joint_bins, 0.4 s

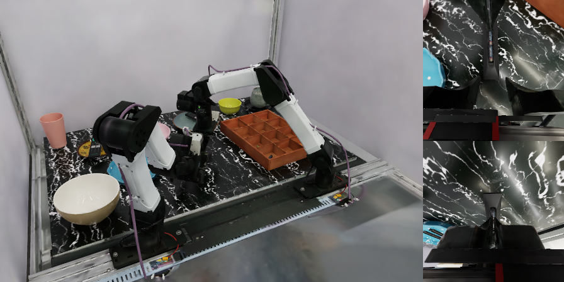R joints 41 131 111 -70 7 82, 323 -7 49, 9 -9 -99, -66 -75 1, 1. L joints -47 77 15 30 -2 -2, 220 79 29, 61 -59 -54, -69 -72 1, 62. Camera -633 421 705, 78 -37 -51, -44 -90 0

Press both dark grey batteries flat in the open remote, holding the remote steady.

128 128 128 128 128 128 7 127 144 123 150 126 128 188
